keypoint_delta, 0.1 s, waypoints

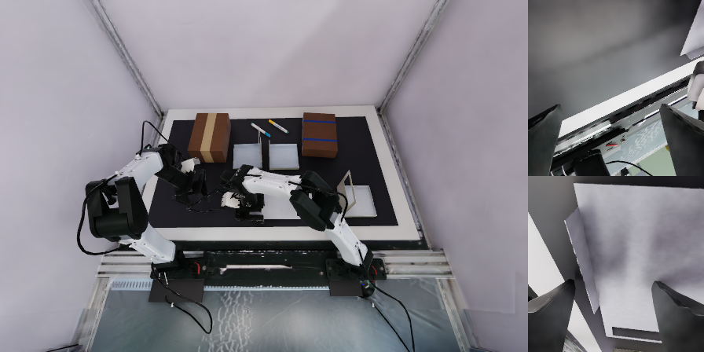R -39 834 306, 2 99 -11, 1 11 99, 70. L -277 781 344, 46 89 -3, 89 -46 -3, 89. Camera 855, -2 87 49, 100 3 0

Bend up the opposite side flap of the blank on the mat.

R507524483497505507499497516 L500501502504496495497501496
